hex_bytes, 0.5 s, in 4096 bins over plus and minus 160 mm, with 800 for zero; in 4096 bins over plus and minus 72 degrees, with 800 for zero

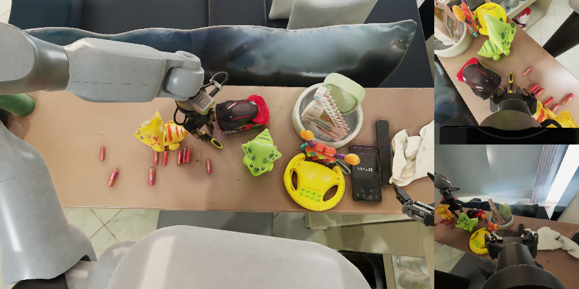R 448 710 122, -21 58 79, 97 1 26, 89. L -28 879 280, 21 96 -18, -66 0 -75, 29. Camera 892, 0 96 28, 100 0 0

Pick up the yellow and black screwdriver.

80080080080080080000080B7F78078017FD805AE4
